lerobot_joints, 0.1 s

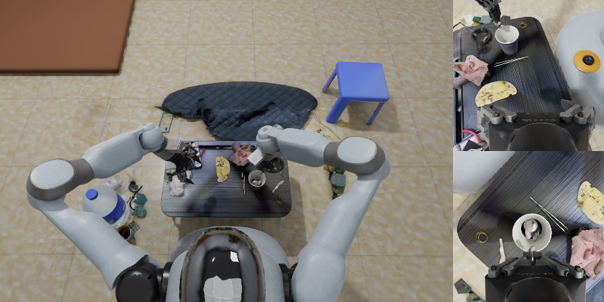R joints 40 62 -106 90 20 -5 -53, 476 -158 380, -1 -2 -100, 72 69 -2, 4. L joints 137 43 -77 -93 -50 3 53, 438 128 447, -12 -49 -86, -97 25 0, 96. Camera -16 -11 1585, 44 1 -90, 1 -100 -1
{"right_j1.pos": 39.8, "right_j2.pos": 61.9, "right_j3.pos": -105.5, "right_j4.pos": 90.1, "right_j5.pos": 19.8, "right_j6.pos": -5.4, "right_j7.pos": -53.3, "right_grip.pos": 4, "left_j1.pos": 136.9, "left_j2.pos": 42.8, "left_j3.pos": -77.2, "left_j4.pos": -92.9, "left_j5.pos": -50.0, "left_j6.pos": 3.0, "left_j7.pos": 52.9, "left_grip.pos": 94}

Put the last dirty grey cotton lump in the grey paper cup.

{"right_j1.pos": 39.5, "right_j2.pos": 61.5, "right_j3.pos": -104.1, "right_j4.pos": 94.7, "right_j5.pos": 17.6, "right_j6.pos": -6.5, "right_j7.pos": -51.9, "right_grip.pos": 0, "left_j1.pos": 136.9, "left_j2.pos": 42.8, "left_j3.pos": -77.2, "left_j4.pos": -92.9, "left_j5.pos": -50.0, "left_j6.pos": 3.0, "left_j7.pos": 52.9, "left_grip.pos": 95}
